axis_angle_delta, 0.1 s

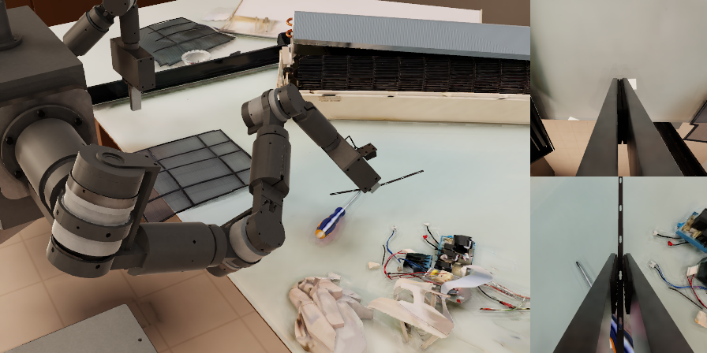R 614 -224 90, 62 -10 -78, -16 -99 0, 4. L 364 418 50, -4 0 -100, 5 -100 0, 0. Camera -180 -1076 898, 44 70 -57, 85 -53 0

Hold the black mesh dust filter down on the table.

right position: -0.1 0.0 -0.3; rotation: 0.47 0.76 -0.45 0.5; gripper: 0.0
left position: 0.0 0.0 0.0; rotation: 0.49 0.67 0.55 0.1
